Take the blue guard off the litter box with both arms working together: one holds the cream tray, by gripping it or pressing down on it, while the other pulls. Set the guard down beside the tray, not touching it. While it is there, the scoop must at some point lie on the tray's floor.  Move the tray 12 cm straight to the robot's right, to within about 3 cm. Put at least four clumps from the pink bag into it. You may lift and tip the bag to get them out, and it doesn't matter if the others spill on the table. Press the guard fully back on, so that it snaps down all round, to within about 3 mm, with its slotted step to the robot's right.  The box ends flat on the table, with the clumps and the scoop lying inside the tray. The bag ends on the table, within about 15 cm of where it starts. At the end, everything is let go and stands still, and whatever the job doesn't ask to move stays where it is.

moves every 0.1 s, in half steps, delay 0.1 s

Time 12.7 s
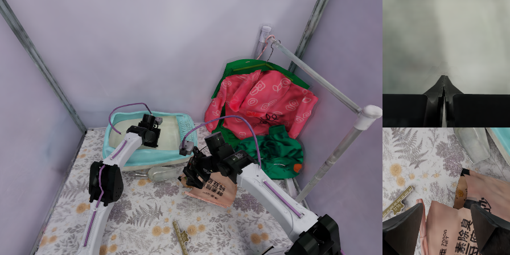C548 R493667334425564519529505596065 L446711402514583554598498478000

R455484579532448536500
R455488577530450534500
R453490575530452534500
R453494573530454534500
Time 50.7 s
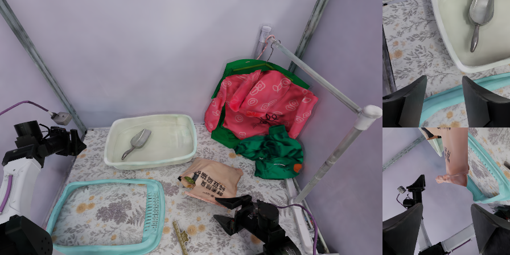C548 R521679307437542565495581442065 L380656362517556581598497482048

L500508500
L500506502
L500504502
L498504502
L498504502
L500504502
hold
L500504502
L498504502
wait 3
R495506510
R491512517
R484524533
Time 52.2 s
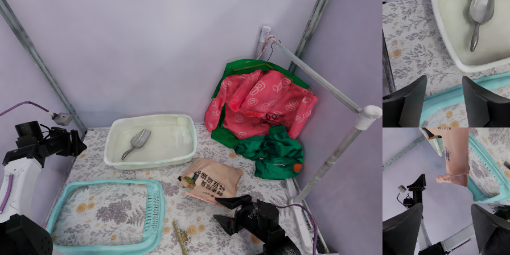C548 R521679307437542565495581442065 L380657362517556581598496482048

R481530547498504498500
R486528559502510494500
R491520568509516493500
R502510566513522491500
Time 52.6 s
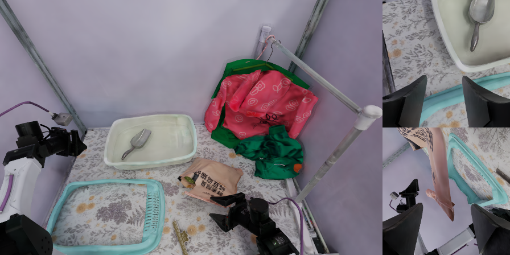C548 R517687311437548561499578438065 L380657362517557581598496482048

R510506563515526489500
R514502553513526489500
R517498545513524491500
R516498533508520495500
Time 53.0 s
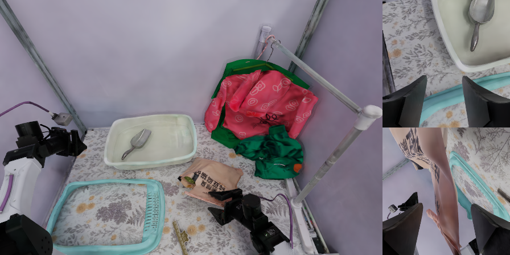C548 R517690318445550567500580440065 L380657362517557581598496482048

R514498525504516496500
R511498517502512498500
R509500513500508498500
R507500509500508500460
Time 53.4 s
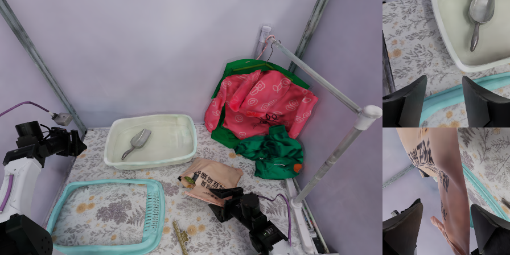C548 R518690321449549571498582442065 L380657362517557581598496482048

R505500508500506500460
R506498506500506500460
R504498504500504500473
R502496504502502500478
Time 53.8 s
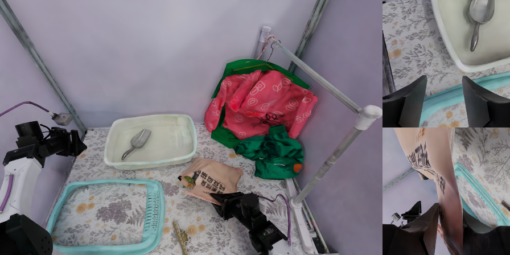C548 R519690322451548572496582443017 L380657362517557581598496482048

R502508496496498496489
R501534484486496493500
R501532484486496493500
R503530486488496493500
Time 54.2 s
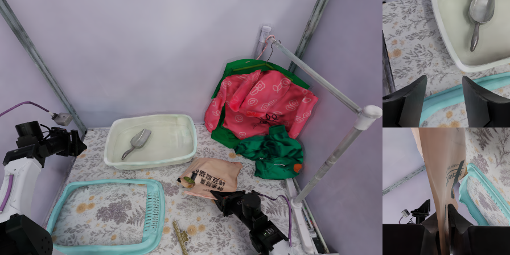C548 R519686324452543576493585448005 L380657362517557581598496482048

R501530486488496493496
R501526486488496495496
R505512488490498497496
R507500488492500499496
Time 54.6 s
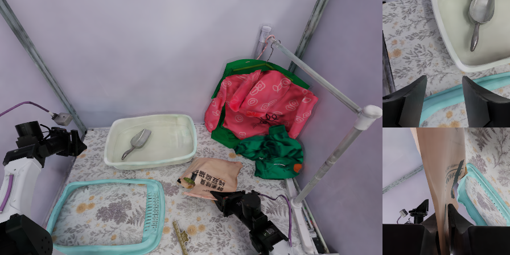C548 R519686323451543576494585448005 L380657362517557581598496482048

R509480489494502502495
R511466491496502504495
R514446495500504506495
R516428497503506508495
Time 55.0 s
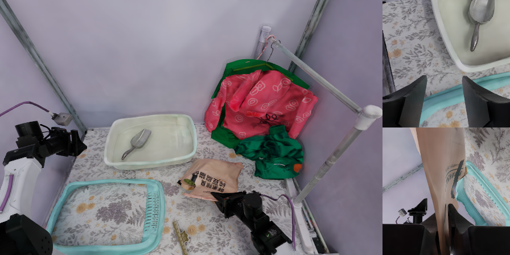C548 R519684321451546574496584446005 L380657362517557581598496482048

R518414501507508511496
R518396507513510513496
R517380513521512515496
R517364517527512518496
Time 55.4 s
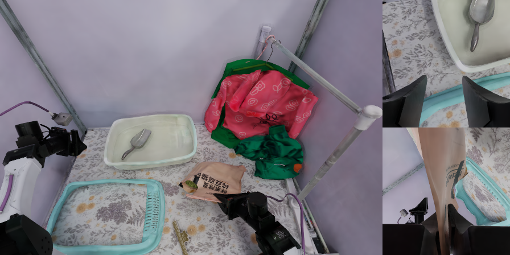C548 R522680318452550572495580441005 L380657362517556581598496482048

R517356521533512520496
R516348525537512520496
R512350529541512521496
R506358530543510521496
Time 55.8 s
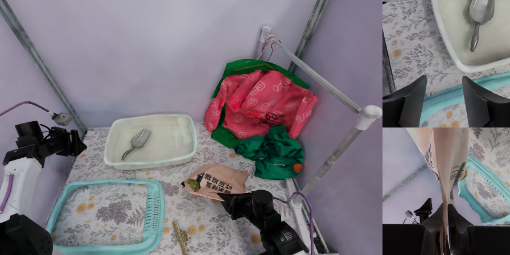C548 R524675316454553571493577437005 L380657362517556581598496482048

R504354532547510521496
R504358536549508521496
R502360536551508521496
R501362538551508519496
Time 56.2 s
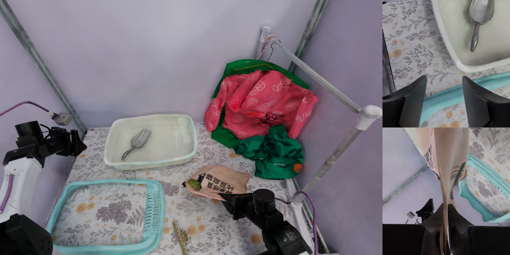C548 R525673316455555570492576435005 L380657362517556581598497482048

R499364538553508520496
R499364538553508520496
R499364538553508520496
R497366538553506520496
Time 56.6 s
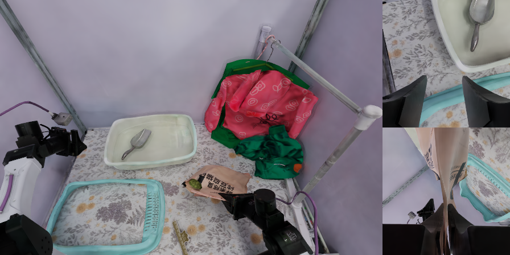C548 R525673315455555570491575435005 L380657362517556581598497482048

R495370538553504518496
R493376540553504516496
R491388538549502515496
R490404535545500513496
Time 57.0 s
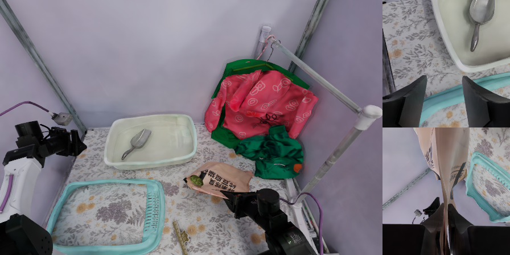C548 R526669316455552573488577437005 L380657362517556581598497482048

R488414531541498513496
R488422529539498513496
R488428525535498510496
R490434523533498510496
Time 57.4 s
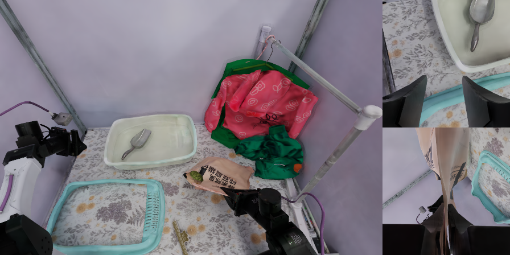C548 R526664318455547576486581442005 L380657362517556581598497482048

R491442519530498508496
R493450516526498508496
R493460514520500505496
R495468512516500505496
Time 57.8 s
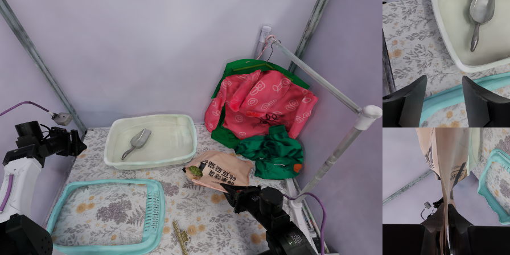C548 R525660319454540579484584448005 L380657362517556581598497482048

R497476508512500503496
R498484506510500503496
R498490504506498500496
R498496502
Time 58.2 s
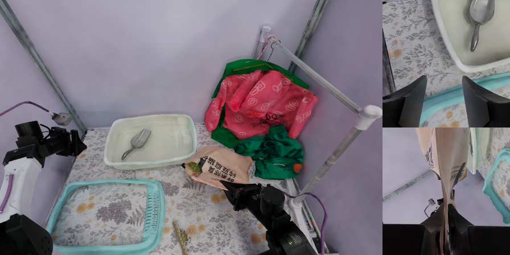C548 R525657320453536581483586452005 L380657362517556581598497482048

hold
hold
hold
R495488510508504501496
R491476519514508501496
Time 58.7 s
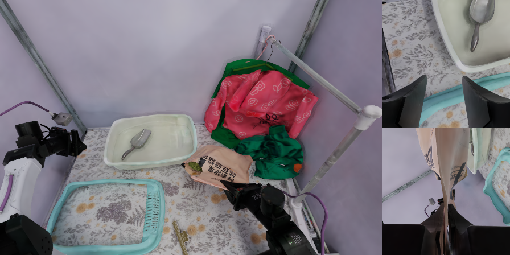C548 R525657321453535581483587453005 L380657362517556581598497482048

R472470522518504501496
R458468521518502503496
R437468516518494503496
R425468511518490503496
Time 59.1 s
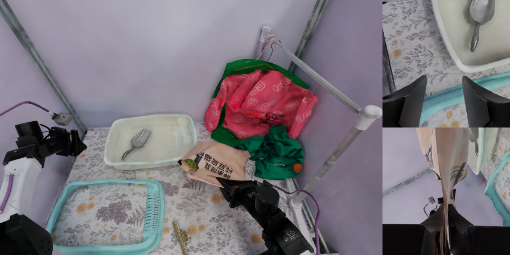C548 R520655322453531582486590458005 L380657362517556581598497482048

R417468508518486503496
R414466504518484503496
R435462506518488505496
R435458508518484503496
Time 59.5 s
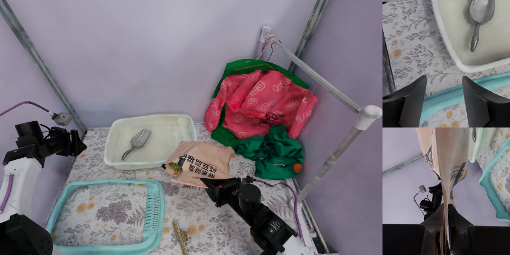C548 R508656322445530578492591459005 L380657362517556581598497482048

R433452512520480503496
R428452523520476501496
R424450527518470499496
R435452540516470499496
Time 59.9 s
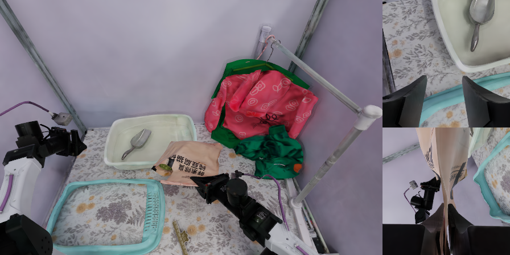C548 R499658325440531574498592460005 L380657362517556581598497482048

R448452555516474499496
R461458570514478497496
R471466580512482495496
R472470582509482493496
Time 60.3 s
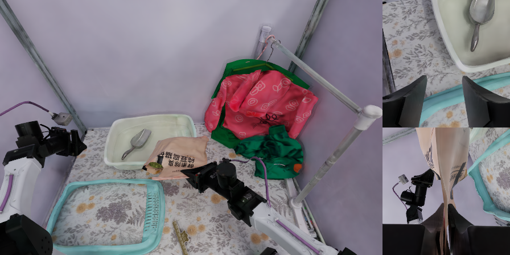C548 R490658334431534564508592461005 L380657362517556581598497482048

R471474578509482493496
R471474576509482493496
R473478574507482490496
R477482575511488487496
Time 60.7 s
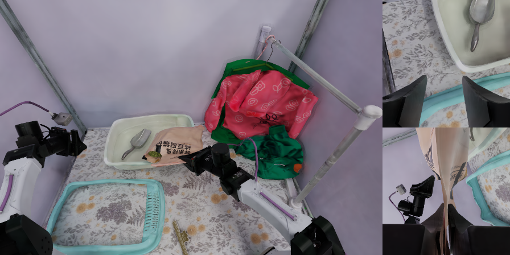C548 R486658349430536562514592462005 L380657362517556581598497482048

R483486575513496483496
R485488567518502477496
R486488563522506475496
R486486555528510472496
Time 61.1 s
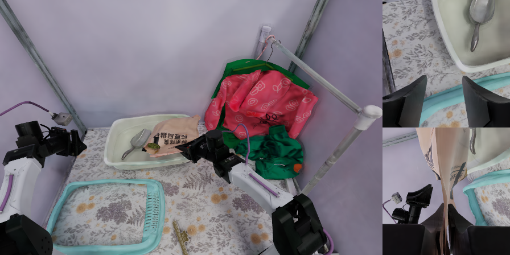C548 R483659361431538562522592468005 L380657362517556581598497482048

R487486549532512472496
R485486539534512470496
R476484530534510470496
R470480526536510470496
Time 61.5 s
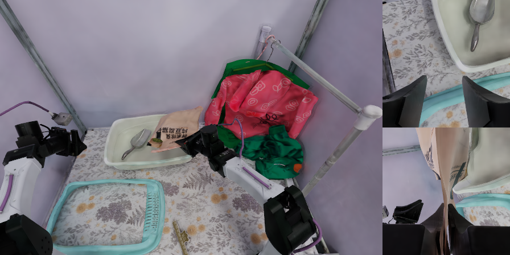C548 R482661369440540570534591477005 L380657362517556581598497482048

R468474528538510472496
R470470530540512475496
R474466534542514475496
R478462537542518477496
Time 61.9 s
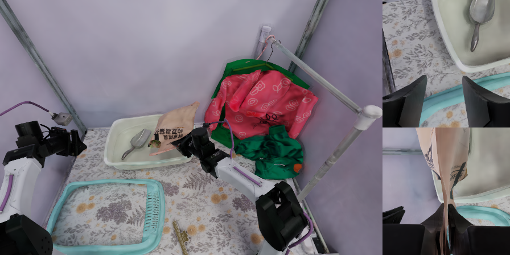C548 R478665371447540575548587487005 L380657362517556581598497482048

R478460537544518479496
R478458531545520483496
R480458527545520487496
R483464519545518491496
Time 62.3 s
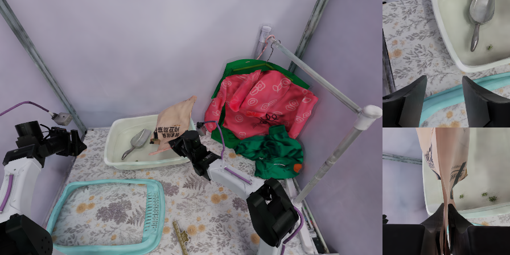C548 R474666374455535582558581498005 L380657362517556581598497482048

R485472513543516493496
R490488503536514494496
R492504497528512494496
R498506496518510495496
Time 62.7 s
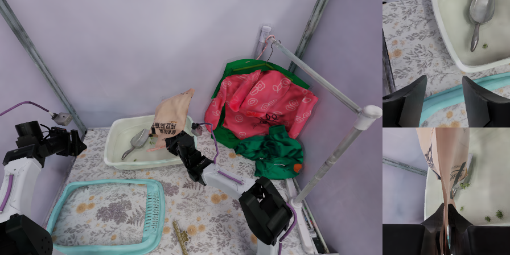C548 R471664376459522588561579509005 L380657362517556581598497482048

R498506494510508497496
R498504494506506498496
R499506492504506498496
R497514490500504498496
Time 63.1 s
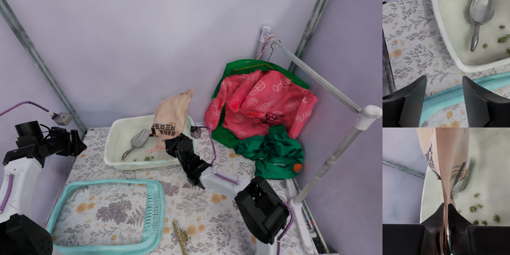C548 R470666376460518590563577513005 L380657362517556581598497482048

R495522488
R493526485496502496496
R495524486
R497518488
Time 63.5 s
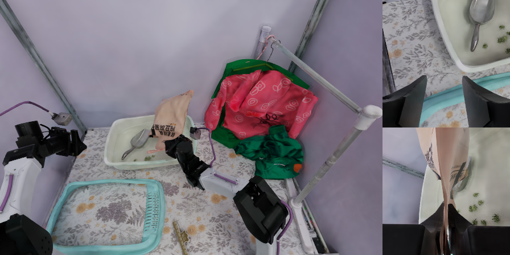C548 R470668375460517590563577513005 L380657362517556581598497482048

R499510490
R499506492
R499504492
R499504492
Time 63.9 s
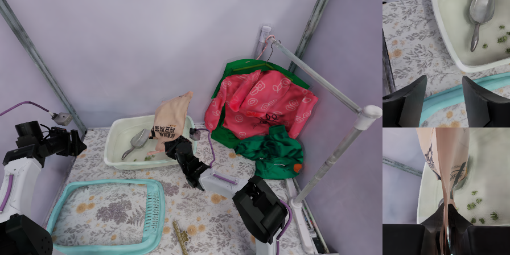C548 R470669375460518590563576512005 L380657362517556581598497482048

R499504492
R500502494
hold
R504494502
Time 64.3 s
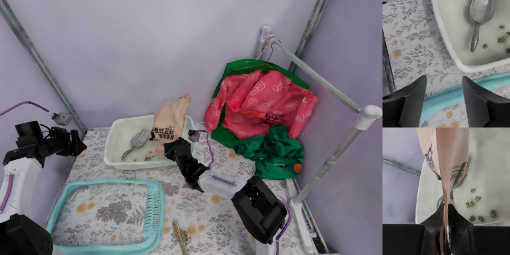C548 R469671373461519590564576512005 L380657362517556581598497482048

R504494502
R502494502
R502492502
R500494500
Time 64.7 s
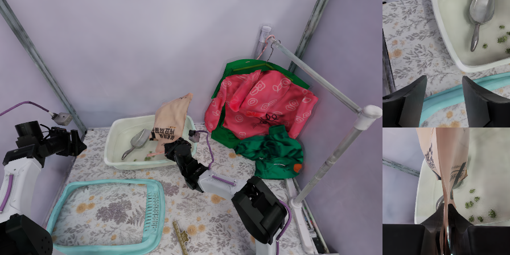C548 R469671374462519590564576511005 L380657362517556581598497482048

R500494500
R500494500
R500494500
R500494500
R500494500
R500494500
R500494500
R500494500
R500494500
R500494500
R500494500
R500496500
R502488498496496504496
R506480498491494507496
R508470495485492513496
R513458491479488519496
R519440489472486524496
R521424489468484530496
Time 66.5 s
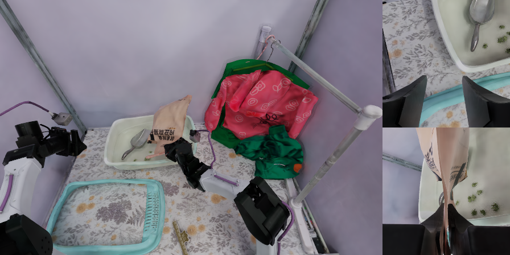C548 R470671372457524587560579508005 L380657362517556581598497482048

R521414485464482536496
R517414479459478537496
R518424469455476539496
R517436463453476539496
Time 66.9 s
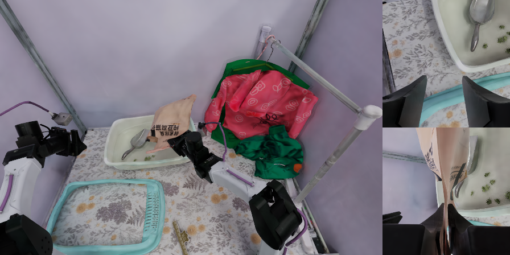C548 R474661373449530581547588498005 L380657362517556581598497482048

R519448453451476539496
R520454447449478537496
R524456439453480537496
R524454433460484535496
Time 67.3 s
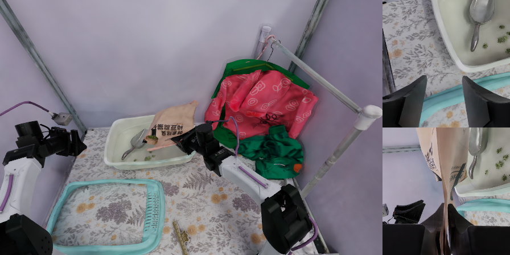C548 R478657370440535572534593483005 L380657362517556581598497482048

R525456424468488534496
R528468416472490530496
R528488408476494524496
R528502408481498519496
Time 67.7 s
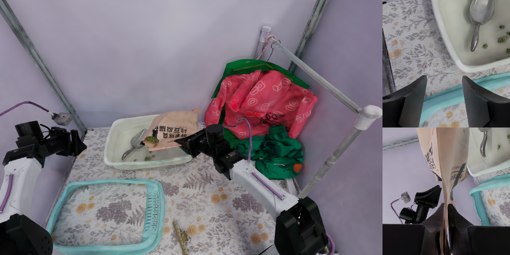C548 R484650360432535564518593469005 L380657362517556581598497482048

R530510408485502515496
R528506410491504515496
R526498414495506516496
R522494413497506514496
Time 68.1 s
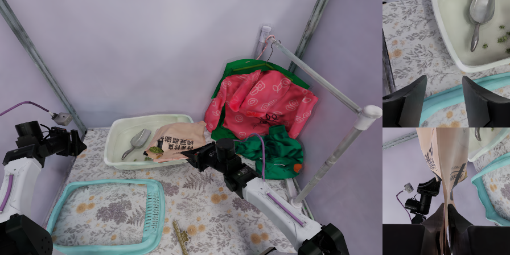C548 R490652346431535564512592462005 L380657362517556581598497482048

R520494415499506514496
R522498415497508514496
R529510422495508512496
R535518430493510510496
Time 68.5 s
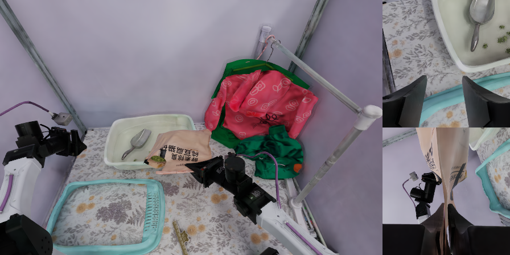C548 R494650333431530566505593464005 L380657362517556581598497482048

R544526445490512505496
R551538455486514501496
R560548466480514497496
R570558475478514495496
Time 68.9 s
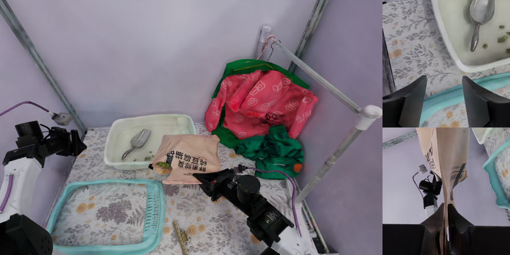C548 R502647321432522570496594467005 L380657362517556581598497482048

R577566483474512494496 L497506490500498502500
R585570492474512492496 L493512482500496502500
R581574489472508492496 L484524463500492504500
R573576483470500494496 L478534446500490506500
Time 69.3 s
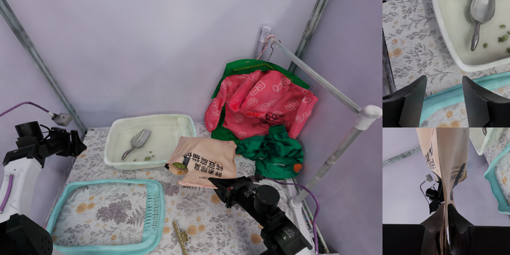C548 R516649320441523578490593465005 L379659361517557580598496483048

R556584474470492494496 L470532434503488510500
R540590471470486496496 L466526434507488515500
R520600467472482498496 L466528434507488516500
R508604466474480502496 L464532433507488516500
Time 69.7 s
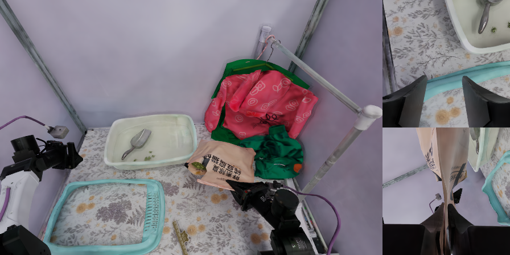C548 R530654320450527582487592462005 L376665352511560579599496488048

R494610468478478505496 L464536433507488516500
R486612471480478505496 L462538433507488516500
R482608477484480505496 L462538435505488516500
R481600483488482503496 L462536435505488516500
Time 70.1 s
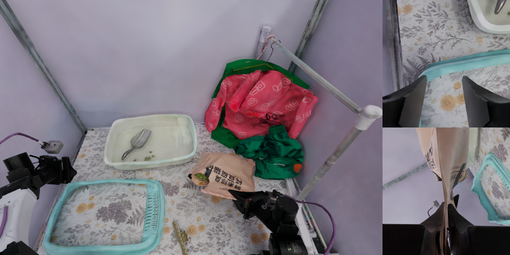C548 R533670317448533579488589455005 L370673339502561579600501497048

R483584487494484504496 L464538435505488516500
R485572489498486504496 L464542433505488516500
R485558489498486504496 L466542434505488516500
R485550487498486504496 L464542433505490516500
